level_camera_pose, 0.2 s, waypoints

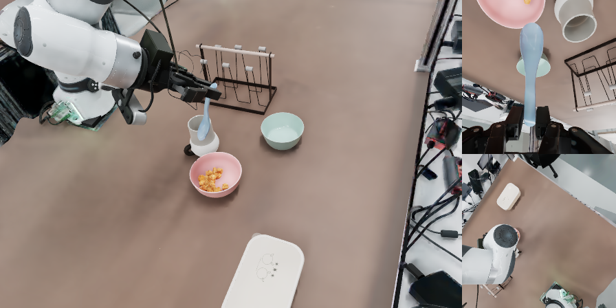R -103 472 605, 64 67 37, -50 0 87, 16. Camera 741, -9 75 66, 99 12 0
R474618401564567537450500587016

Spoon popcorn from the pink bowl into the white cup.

R481625398550582529450500587000
